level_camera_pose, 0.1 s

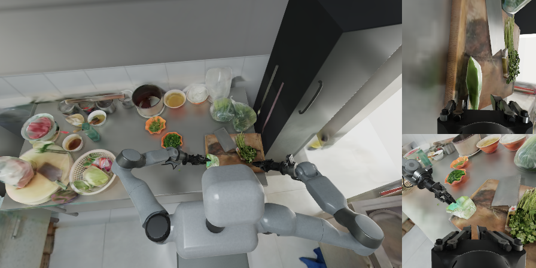R 291 1220 465, -74 57 35, 62 39 68, 14. L 16 1352 530, 83 55 6, 54 -83 10, 42. Camera 1430, -2 87 48, 100 2 0
R573805366426557535562539568014 L504838383583555506554417510042

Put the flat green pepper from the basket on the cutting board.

R573805366426557536562539568014 L498834382583555507555417510043
